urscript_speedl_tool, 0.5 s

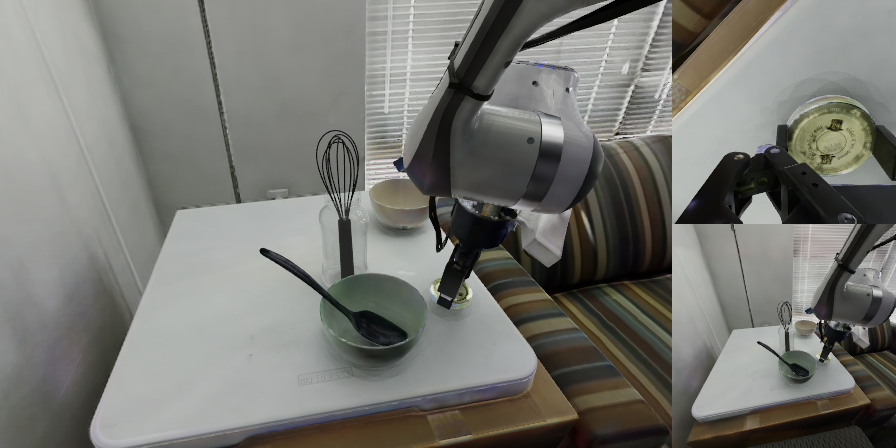R 169 413 473, -15 99 9, -54 0 -84, 64. Camera 448, -2 51 86, 100 4 0

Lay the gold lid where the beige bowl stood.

speedl(in_tool([-0.043, -0.039, 0.005, 0.02, -0.01, 0.10]), a=5)
rq_move(184)
